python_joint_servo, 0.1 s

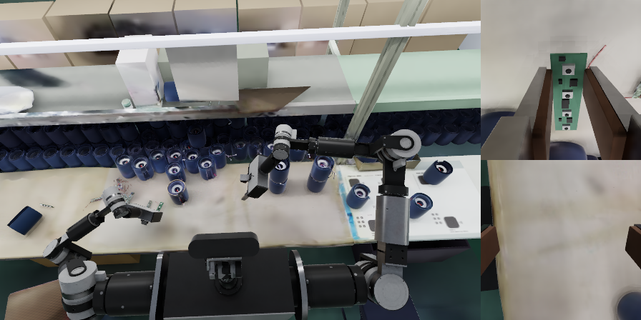R joints 26 81 -10 -90 120 61 -8, 391 -57 281, 4 42 -91, 100 -10 0, 72. L joints 39 51 -38 -120 129 -95 -41, 415 377 44, 40 -14 -91, 35 94 1, 16. Camera -157 -49 1288, 57 0 -82, -3 -100 -3
right.servo_j([0.462, 1.412, -0.167, -1.563, 2.086, 1.068, -0.141])
right.gripper.move(0.072)
left.servo_j([0.675, 0.882, -0.668, -2.096, 2.255, -1.651, -0.719])
left.gripper.move(0.016)

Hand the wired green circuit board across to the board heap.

right.gripper.move(0.074)
left.servo_j([0.741, 0.890, -0.686, -2.080, 2.308, -1.632, -0.693])
left.gripper.move(0.000)
